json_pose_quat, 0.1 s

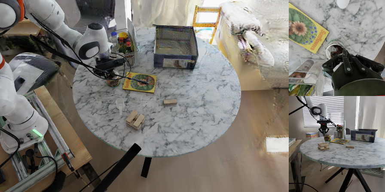R 455 31 65, -1 -1 -100, -98 22 1, 9. Camera 131 -729 942, 38 47 -80, 78 -63 0
{"arm": {"position": [0.455, 0.031, 0.065], "rotation": [0.007, 0.625, -0.781, -0.001], "gripper": 0.009}}

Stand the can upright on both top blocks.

{"arm": {"position": [0.442, 0.029, 0.068], "rotation": [-0.002, 0.628, -0.778, -0.002], "gripper": 0.000}}
